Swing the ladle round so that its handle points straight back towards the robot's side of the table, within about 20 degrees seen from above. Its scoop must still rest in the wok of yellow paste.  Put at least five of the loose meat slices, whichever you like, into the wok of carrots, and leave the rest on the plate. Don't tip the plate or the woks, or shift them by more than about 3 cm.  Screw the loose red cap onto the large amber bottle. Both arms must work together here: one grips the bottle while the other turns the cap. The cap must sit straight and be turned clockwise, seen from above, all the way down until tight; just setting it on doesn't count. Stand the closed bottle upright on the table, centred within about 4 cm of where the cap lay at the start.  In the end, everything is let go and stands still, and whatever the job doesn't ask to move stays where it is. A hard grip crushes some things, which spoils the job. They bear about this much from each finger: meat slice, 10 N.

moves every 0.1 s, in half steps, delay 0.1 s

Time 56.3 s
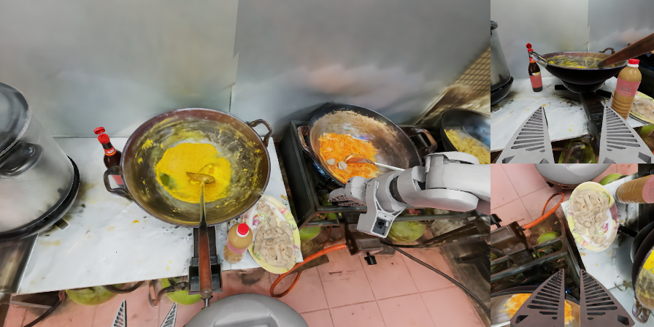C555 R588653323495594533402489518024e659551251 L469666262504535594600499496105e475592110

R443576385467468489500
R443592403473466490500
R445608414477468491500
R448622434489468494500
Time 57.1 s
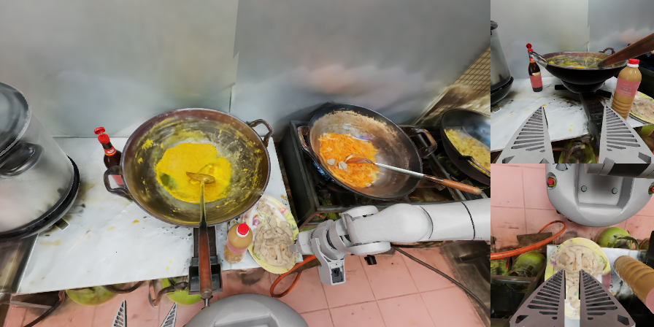C555 R567692301493598518402497480024e645563270 L469666262504535594600499496105e475592110

R481586491517498506500
R491546493509500505500
R499520490
R503504496
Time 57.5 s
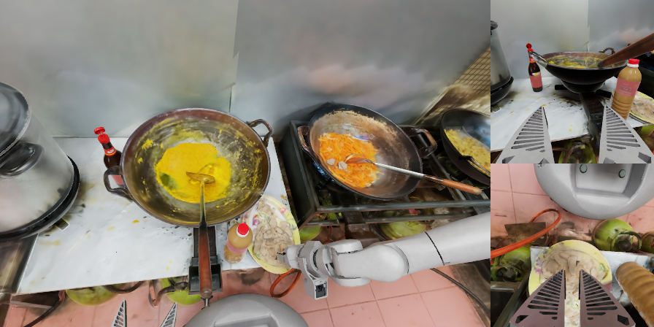C555 R563705300489595528403495478024e643573272 L469666262504535594600499496105e475592110

R504502499
R504502499
hold
hold
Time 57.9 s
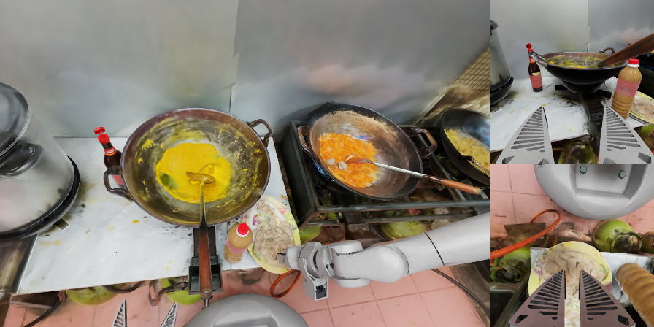C555 R563706300489595528403495478024e642574272 L469666262504535594600499496105e475592110

hold
R499518506500504500500
R501534510500506498500
R497536510
R495532505
R495522503
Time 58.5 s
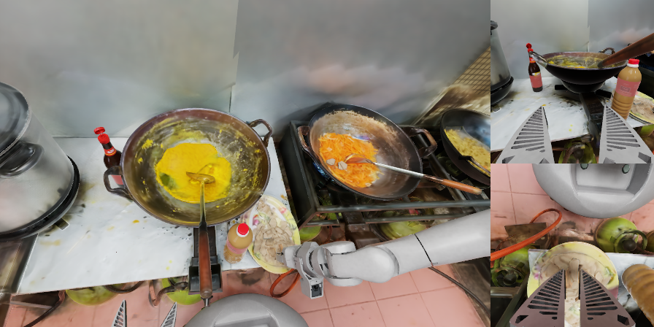C555 R563712302490595528402496481024e640577273 L469666262504535594600499496105e475592110

R497512504
R495508505500500502495
R495508503500500502495
R498506502
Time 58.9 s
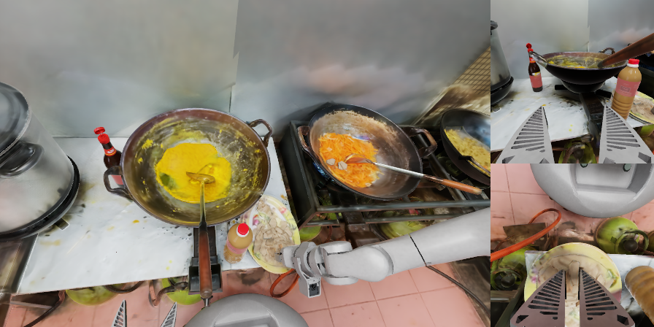C555 R563714302490595528402495481020e639579273 L469666262504535594600499496105e475592110

hold
hold
hold
R498500502500500500495
R498500502500500500495
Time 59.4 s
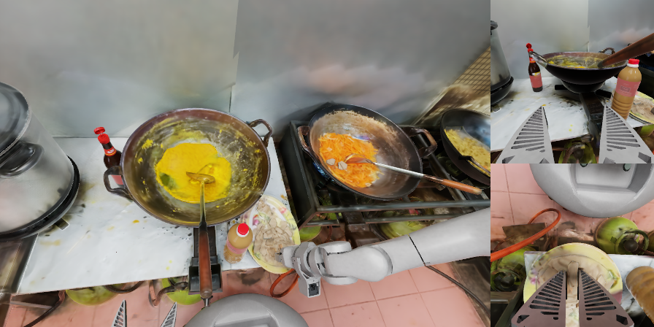C555 R563714302490595528402495481019e639579273 L469666262504535594600499496105e475592110

hold
hold
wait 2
R501488496
R503476492
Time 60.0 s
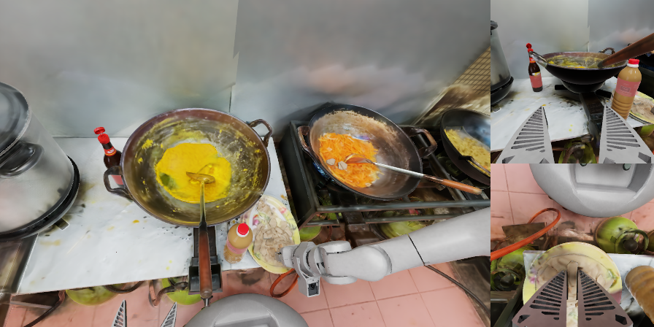C555 R563714302490595528402495481016e640578273 L469666262504535594600499496105e475592110

R503462490
R507456491
R509472495
R506488501
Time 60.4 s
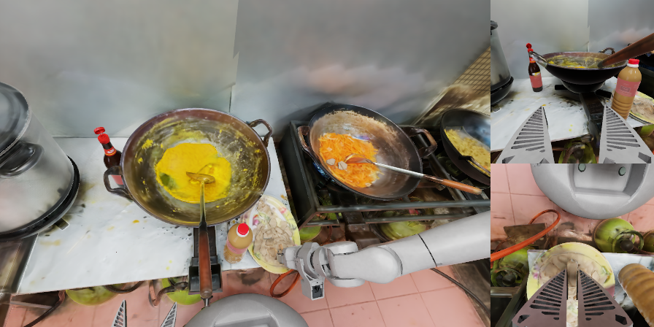C555 R563707301489595528402494481016e642576272 L469666262504535594600499496105e475592110

R506498499
R506500499
R506500499
R506500501
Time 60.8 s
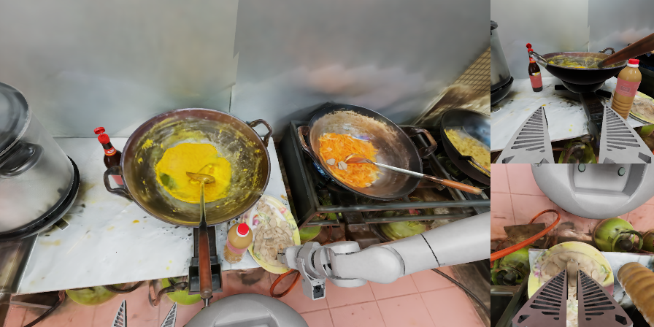C555 R563707300489595528402495481016e642574272 L469666262504535594600499496105e475592110

hold
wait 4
R515456492487500494500
R530412486475500491500
R532376517481502491500
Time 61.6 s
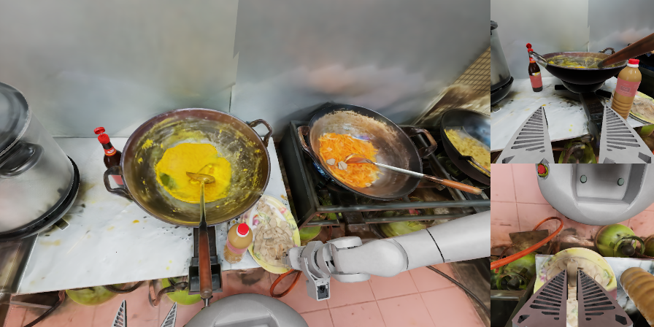C555 R567700296493598518402497482016e644569271 L469666262504535594600499496105e475592110

R540370530489504492500
R544372546499506496500e542454459
R547378557506508499500e547468452
R553392568514510502500
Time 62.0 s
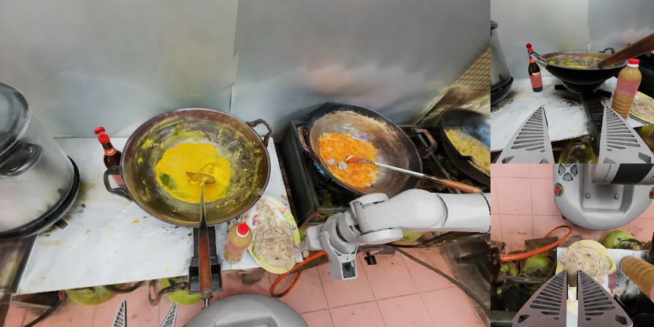C555 R576677302499599513401500486016e650558264 L469666262504535594600499496105e475592110

R554398580520510505500
R558410593527510506500
R559420603534508505500
R558434607536508503500
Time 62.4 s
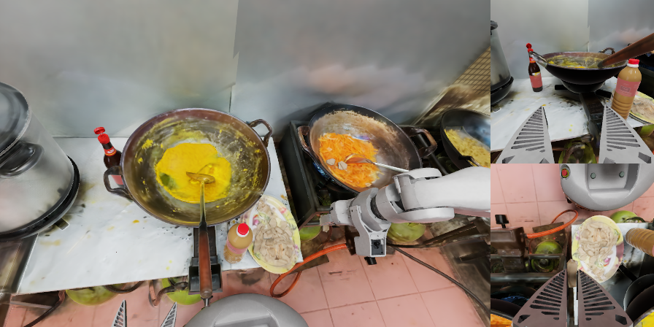C555 R588659320497595530400500492016e659557254 L469666262504535594600499496105e475592110

R557446611536510503500
R557464615526510504500
R556476619516510502500
R558490623512510500500
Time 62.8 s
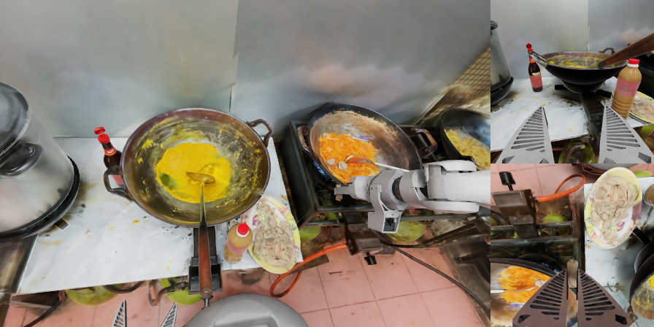C555 R600651343499588547400499499016e662559249 L469666262504535594600499496105e475592110

R556504621510508497500
R554522619510508497500
R551534616510508497500e469528546
R547550613510508499500e467542550
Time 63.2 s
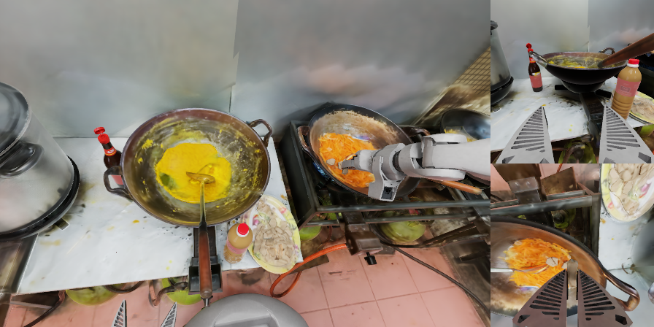C555 R610652368502583555400500505016e657560257 L469666262504535594600499496105e475592110

R546574603506508499500
R540590594504506499500
R530596589504504499500
R518588557
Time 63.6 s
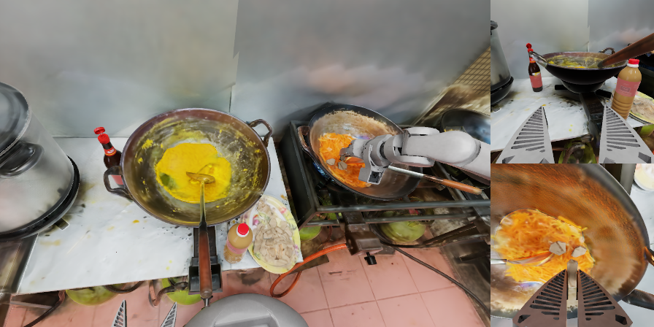C555 R619667387505581558400499510016e650568265 L469666262504535594600499496105e475592110

R508574533
R498540516500498500514
R497516506500498500514e496520501
R495502503502500500508e502512498
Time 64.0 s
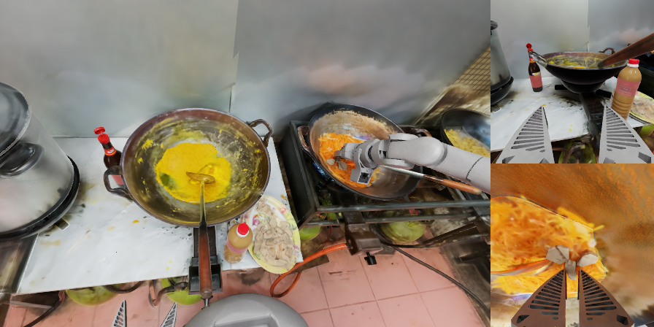C555 R619675392505581559400499509028e645573270 L469666262504535594600499496105e475592110

R505508497
R500506498
R500504500
R498502500
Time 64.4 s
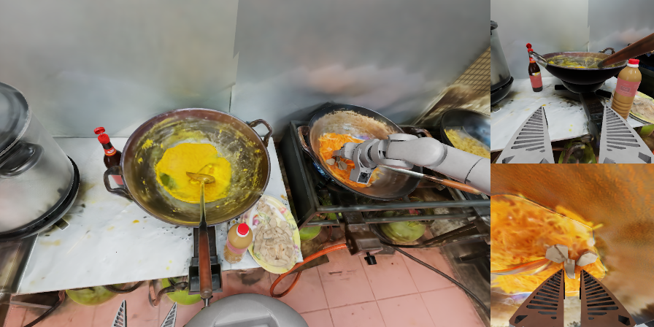C555 R620676391505581558400499510028e645574270 L469666262504535594600499496105e475592110

hold
hold
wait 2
R491454481
R483410461498500500500
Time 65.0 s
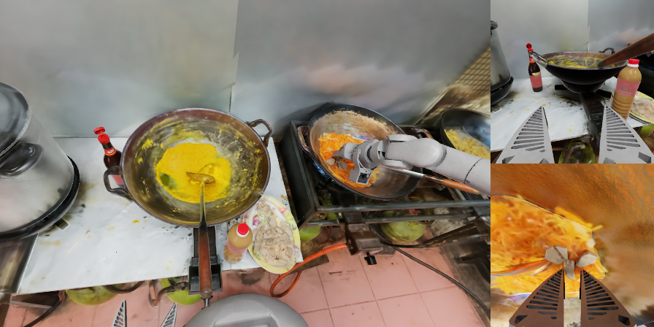C555 R619674389506581558400500510028e647572269 L469666262504535594600499496105e475592110

R464388439490502503500
R450394420483504506500
R432412406481504507500
R427430399481504505500e508474489
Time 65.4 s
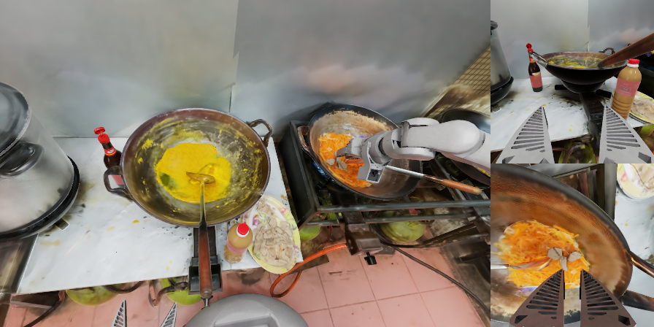C555 R612658376505586550401499513028e650564265 L469666262504535594600499496105e475592110

R415458396479504505500e500486498
R414488391477506505500
R409514401477506503500
R403530410479504503500
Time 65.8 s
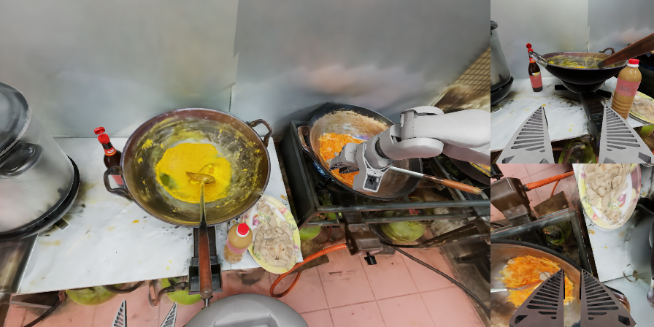C555 R593652352504594534402498518028e649561266 L469666262504535594600499496105e475592110

R404562420479506503500
R409586429477506503500
R417606444475506503500
R425616455476506501500
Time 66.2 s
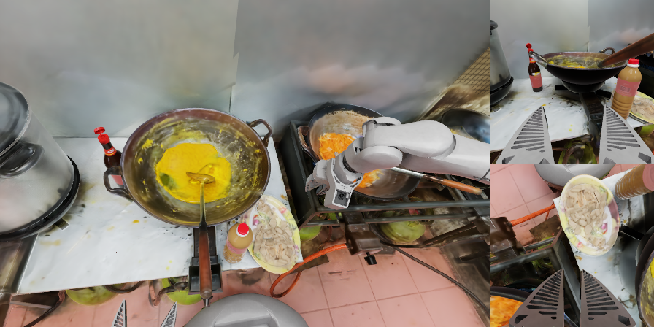C555 R576667339503598520403498523028e639565273 L469666262504535594600499496105e475592110

R434628469478506501500
R437634475477506503500
R448640481480504501500
R454642484484502502500
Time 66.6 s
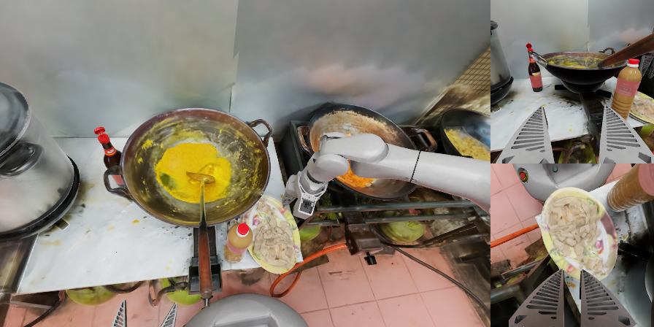C555 R565692336503600506404501528028e625577280 L469666262504535594600499496105e475592110

R466616485490500501500
R478588485
R487546492
R495518493
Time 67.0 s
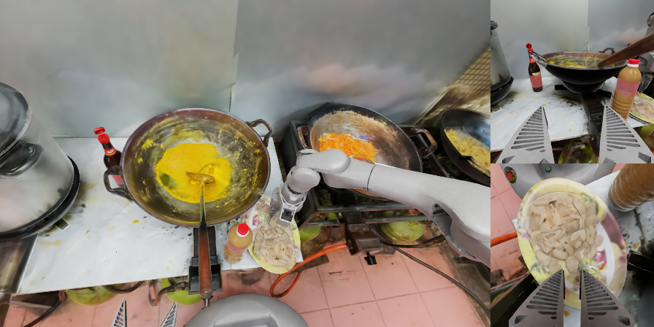C555 R560709334503600502404502529028e616589281 L469666262504535594600499496105e475592110

R498502498
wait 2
R502520500495502503500
R506538503489504505500
R503540496492504503500
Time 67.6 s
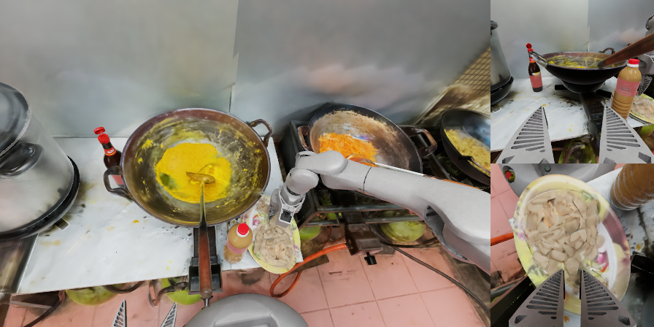C555 R561713335501600499405501530028e614593281 L469666262504535594600499496105e475592110

R497534492
R495522493
R500514498
R500510498
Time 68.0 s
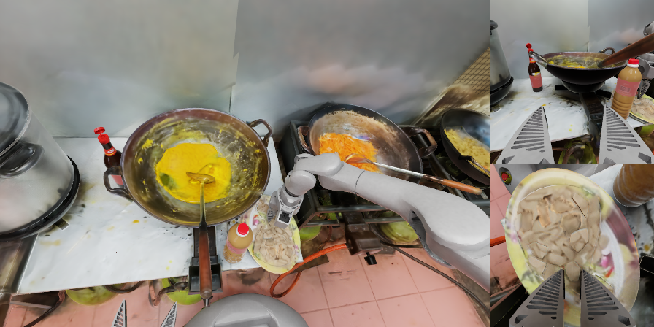C555 R561717335501600497405501531028e610597280 L469666262504535594600499496105e475592110

R500510500
R500508498
R500504498
hold
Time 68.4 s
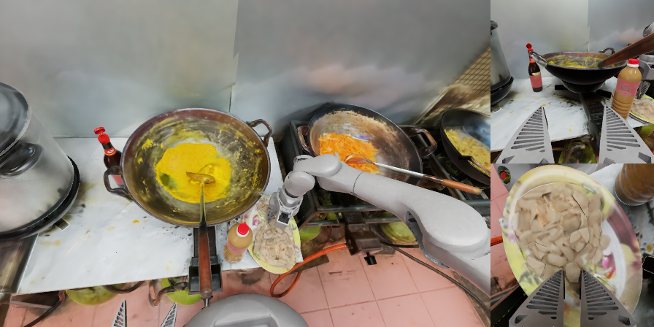C555 R561718335501600497405501530028e610598279 L469666262504535594600499496105e475592110

hold
hold
R500502498500500500495
R500502498500500500495
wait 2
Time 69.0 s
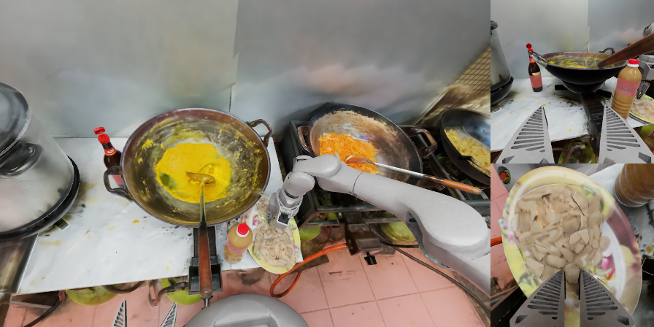C555 R560719334500600497405501530025e610598280 L469666262504535594600499496105e475592110

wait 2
R502488502
R500476502
R499460504
R497450506
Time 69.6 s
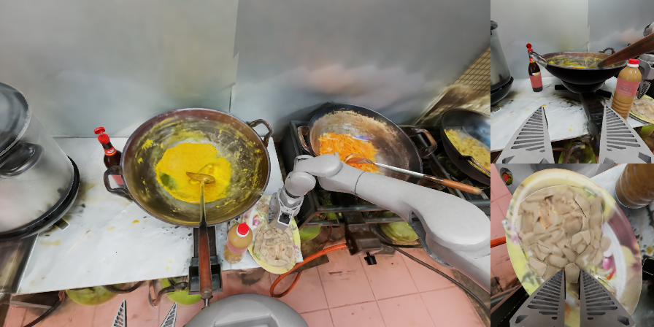C555 R561716333501600497405502530025e611596280 L469666262504535594600499496105e475592110

R497464508
R495480509
R493490505
R493490505
